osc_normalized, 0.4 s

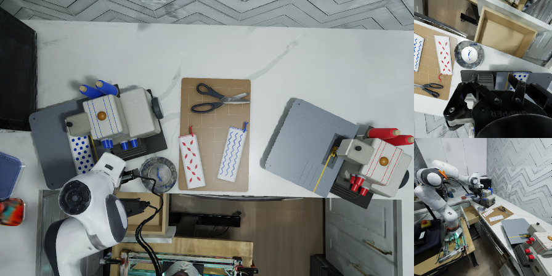R 422 206 165, 2 1 -100, -35 94 0, 84. Camera 536 -60 1147, 3 0 -100, 7 -100 0

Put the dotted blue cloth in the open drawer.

[0.101, 0.575, 0.139, 0.002, 0.002, -0.029, -0.91]
